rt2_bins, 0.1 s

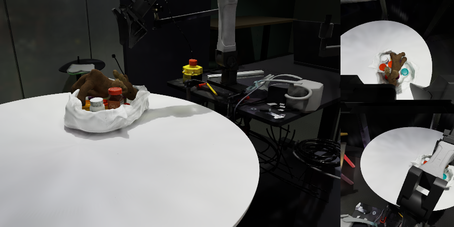R 411 -92 237, 69 -6 -72, -10 -100 -1, 74. Camera 918 874 414, -54 -76 -37, -82 58 0

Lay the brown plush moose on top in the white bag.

1 128 128 128 128 128 128 0
